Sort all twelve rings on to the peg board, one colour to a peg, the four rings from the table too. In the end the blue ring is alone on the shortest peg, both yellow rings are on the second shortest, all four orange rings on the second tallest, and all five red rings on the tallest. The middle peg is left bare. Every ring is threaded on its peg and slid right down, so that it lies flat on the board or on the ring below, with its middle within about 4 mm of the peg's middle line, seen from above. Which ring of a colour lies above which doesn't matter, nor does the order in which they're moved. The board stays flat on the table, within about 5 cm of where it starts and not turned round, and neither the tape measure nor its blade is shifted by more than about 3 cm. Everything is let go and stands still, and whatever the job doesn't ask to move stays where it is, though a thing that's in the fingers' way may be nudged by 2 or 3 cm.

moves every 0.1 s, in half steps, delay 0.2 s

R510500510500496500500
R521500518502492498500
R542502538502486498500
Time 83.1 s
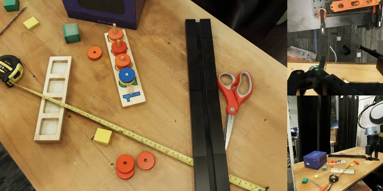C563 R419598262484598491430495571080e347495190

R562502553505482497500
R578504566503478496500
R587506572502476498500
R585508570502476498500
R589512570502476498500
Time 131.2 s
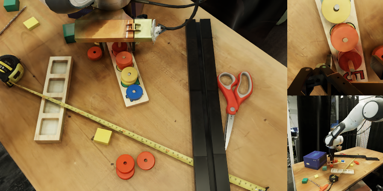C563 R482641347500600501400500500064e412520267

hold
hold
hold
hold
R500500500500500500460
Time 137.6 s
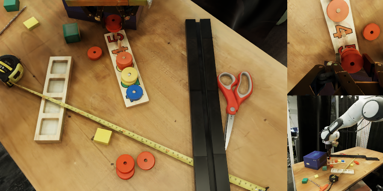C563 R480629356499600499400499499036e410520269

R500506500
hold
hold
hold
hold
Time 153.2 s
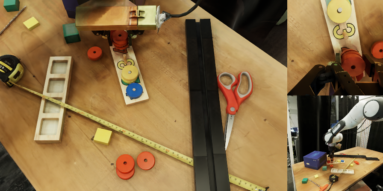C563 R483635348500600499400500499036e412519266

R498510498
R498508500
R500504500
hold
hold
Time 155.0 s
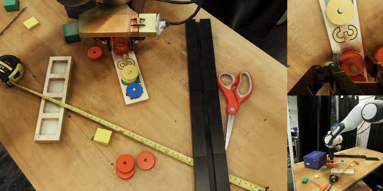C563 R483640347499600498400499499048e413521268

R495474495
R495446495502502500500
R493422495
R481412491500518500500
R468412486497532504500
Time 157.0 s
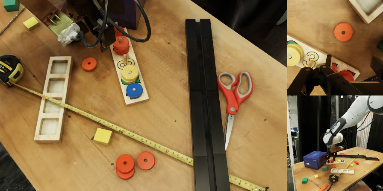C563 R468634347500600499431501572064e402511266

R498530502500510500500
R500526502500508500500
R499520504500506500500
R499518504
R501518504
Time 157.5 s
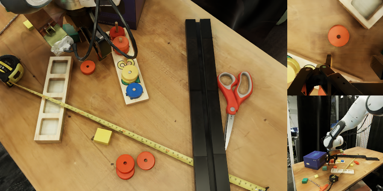C563 R466640346500600499436501577064e402513267

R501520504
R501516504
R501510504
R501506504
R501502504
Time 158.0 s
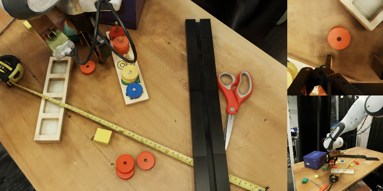C563 R466643346500600499437501577064e403514268

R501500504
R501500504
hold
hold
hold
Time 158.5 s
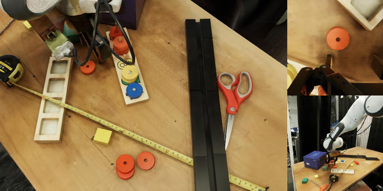C563 R466644346500600499438500579064e402515269

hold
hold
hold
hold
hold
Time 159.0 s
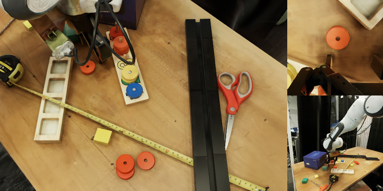C563 R467644347500600499438501579064e402515269

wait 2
R498488498
R498476498
R491462480500508500500
R484450463500516502500
R475458445500524502500
R467470433497526504500
R461482430497524504500
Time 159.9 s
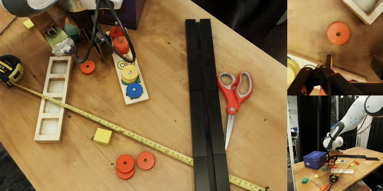C563 R468641347501600501441500581064e401514268

R465488447498518502500
R470500460500512500500
R476506474502510500500
R479510478502508500500
R483512479500506500500
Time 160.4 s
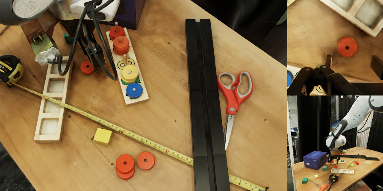C563 R465640339500600499450501586064e399510265

R485508483
R488510488
R490512490
R491514492
R491512492
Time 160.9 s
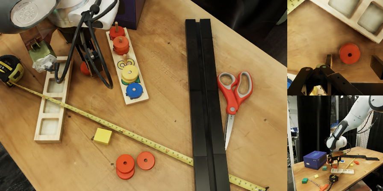C563 R464642338499600499451501587064e399509265

R491510494
R491506494
R491504494
R491502494
R491502494
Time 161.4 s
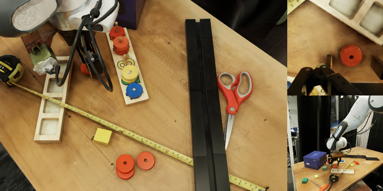C563 R464644337499600499451501587064e400510265

R490500496
R492498497
R494496497
R496494497
R496492497
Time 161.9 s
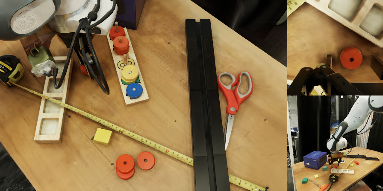C563 R463645337500600499452501588064e399510265

R496492497
R498494500
hold
hold
hold
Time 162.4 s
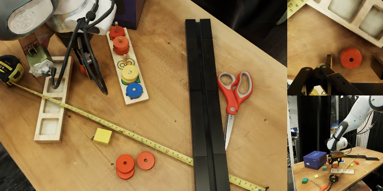C563 R463644337500600500452500588064e399509265

hold
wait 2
R502500500500500500460
R502500500500500500460
R502500500500500500460
R502500500500500500460
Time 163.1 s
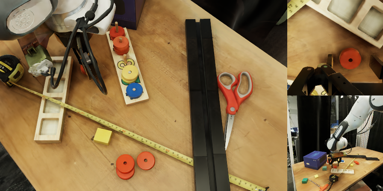C563 R463644337500600500452500588056e399509265

R502500500500500500460
R502500500500500500464
R502486500500500500464
R502472500500500500464
R510452504500488500490
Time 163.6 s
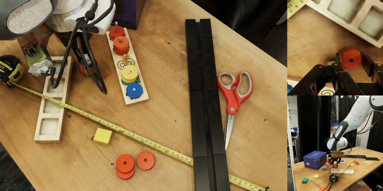C563 R463644337500600500452500588036e399509265

R517436507500476500490
R525436508498460502490
R530440511498450502490
R536452512496446501490
R538462515496444501490
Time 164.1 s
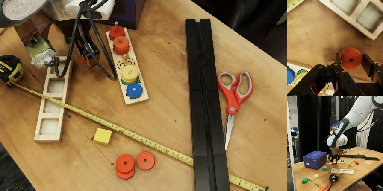C563 R465636339501600501443500582036e398507262

R538472515496442501490
R537476519496442501490
R539482519496440501490
R541488521496440501490
R543494524496442501490
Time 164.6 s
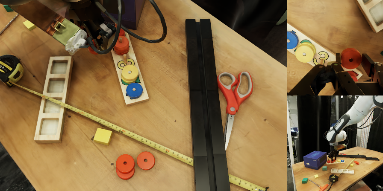C563 R471628341501600501420500560036e401507260

R545498524496442501490
R545500524496442501490
R545502524495442503490
R535504520495456503490
R531510520496462501490
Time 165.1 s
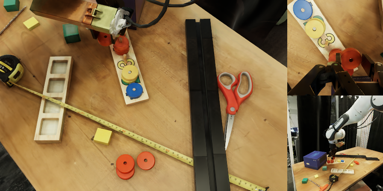C563 R477625344501600501404501529036e404509261

R527516517496464501490
R526518517496466501490
R522516514498472502490
R518518511498480502490
R515522509498486502490
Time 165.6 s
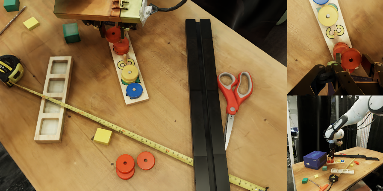C563 R481626346501600501400501509036e408512262

R511524506496490501490
R509522506496492501490
R509516508498492502490
R509510508498492500490
R511508508498494500490
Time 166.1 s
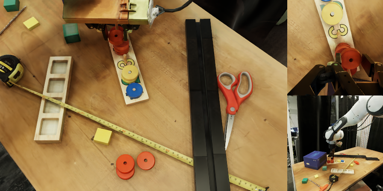C563 R481628346500600501400500504036e409514263

R511506506498494500490
R511506506498494500490
R509506506
R506506503
R502504502
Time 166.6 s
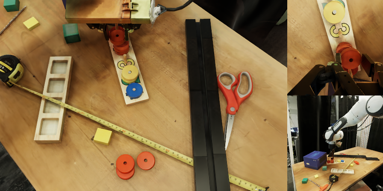C563 R482629347501600501400501502036e410515264

hold
hold
R498496498
R498498498
R498498498
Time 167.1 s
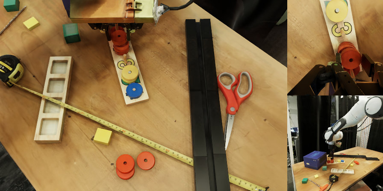C563 R483630348500600500400500501036e411516265

R498498498
R496498497
R496498497
R496498497
R500500498
R504502499
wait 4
R501504504
R501506504
R501508504
R503510505
R503510505
R503510505
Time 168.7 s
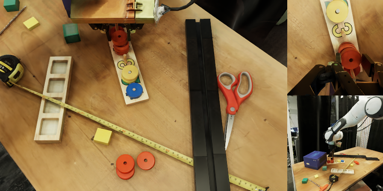C563 R483630347500600500400500501036e411517265

R503510505
R503510505
R503510505
R503510505
R503510505
R503510505
R503510505
R503510505
R503510505
R503510505
R503510505
R502510502
R502510502
R502510502
R502510502
R502498500
R500486500
R497482495
R493480493
R493480493
R495484493
R495490495
R495490495
R495490495
R495490495
R495490495
R495490495
R495490495
R495490495
R495490495
R497490495
R499492496
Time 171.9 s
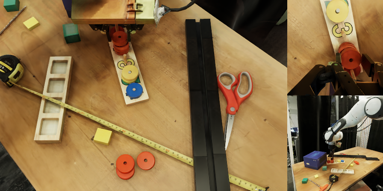C563 R483631347500600499400500501036e411517265

R498494498
hold
hold
hold
R504502501
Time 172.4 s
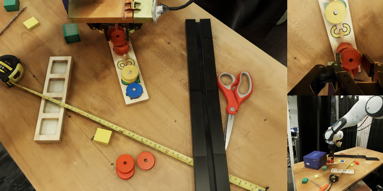C563 R482629347500600500400500501036e410516264

R504502503
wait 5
R504504503
R504504503
R505506505
R507508507
R507508507
R507506507
R507506507
R507504507
R505504505
R505502505
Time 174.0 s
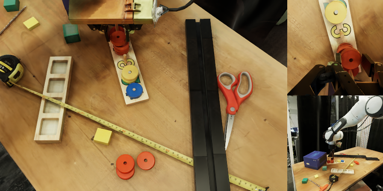C563 R483630347500600500400500501036e411516264

hold
hold
hold
R498498498
R497498495
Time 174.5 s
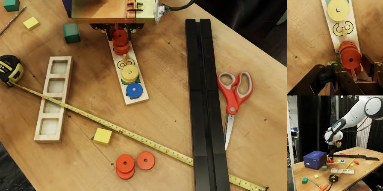C563 R484630348500600500400500501036e411517265

R497498495
R497498495
R497498495
R497498495
R497500495
R497500495
R497500495
R497500495
R497500495
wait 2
R500500500
R500502502
R500504502
R502506502
R502506502
R502508502
R500510502
R500514502
R500512502
R502512502
R502512502
R502512502
R502512502
R502512502
R502512502
R502512502
R502512502
R502512502
R502512502
R502510502
R502510502
R500498502
R500486500
R497482495
R493480493
R491480492
R493486493
R495490495
R495490495
R495490495
R495490495
R495490495
R495490495
R495490495
R495490495
R496490497
R500490500
R502490502
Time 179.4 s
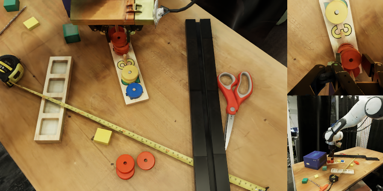C563 R483631347500600499400500501036e411516265

R503492505
R503494505
R504498503
hold
hold
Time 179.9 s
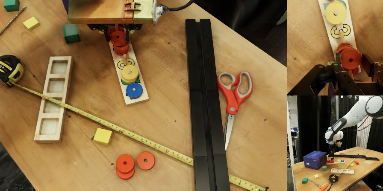C563 R482629346500600500400500501036e410516264

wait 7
R502504502
R501504504
R503506507
R503508509
R503508509
R503508509
R503506509
R503506509
R503504509
R503502509
R503500507
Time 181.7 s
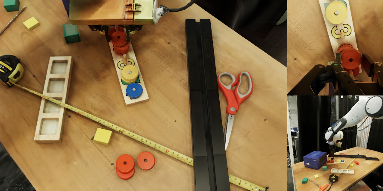C563 R483630347500600500400500501036e411516264

hold
hold
hold
hold
R496500497
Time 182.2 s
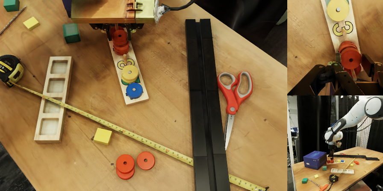C563 R483630348500600500400500501036e411517265

R496500497
R496500497
R496500497
R498500498
R499500496
R498502498
R498504498
R498506498
R500506498
R500506500
R502504500
R502506500
R502506500
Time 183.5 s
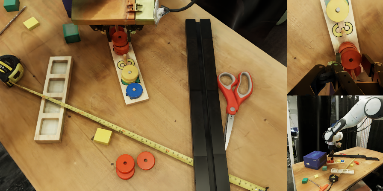C563 R483631348500600500400500501036e411517265

R502506502
R502504502
R504502503
R504500503
R504500503
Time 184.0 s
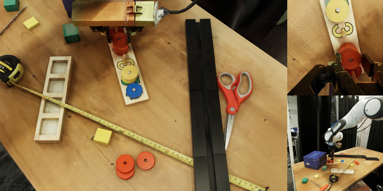C563 R483632348500600499400500501036e411518265

R504500503
R504500503
R504500503
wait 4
R500502500
R500504498
hold
R498502498
R500502498502500500528
R500500498502500500528
R498500498500500500528
R498500498500500500521
R497486495500500500518
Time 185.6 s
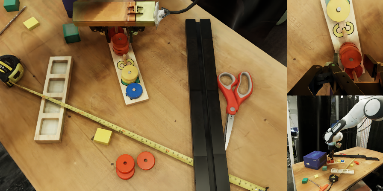C563 R483632348500600500400500501047e412518265

R497474493500500500509
R499458469500500500506
R499444447
R498448416500502502500
R494456393
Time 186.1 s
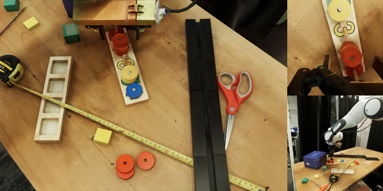C563 R484631347501600500400501502069e411517264

R489466386
R485476386
R483484387500498500500
R483488387
R481490409
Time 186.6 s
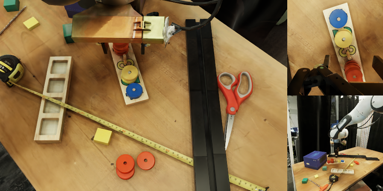C563 R487625332500600499400500504069e409509257

R483492410502498502500
R484494406
R487498398502500500500
R487496414
R485498414
